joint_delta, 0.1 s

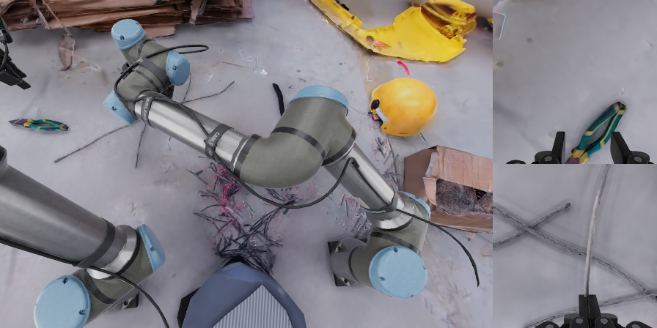R joints -35 -151 -38 -83 91 -2, 596 241 52, 0 -1 -100, 83 -55 0, 3. L joints -56 -116 -80 -74 91 95, 624 647 181, 0 0 -100, -88 -48 1, 44. Camera 115 17 758, 32 -8 -94, -8 -100 6

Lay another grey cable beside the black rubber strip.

R493531529444500493497 L500500500500500500499
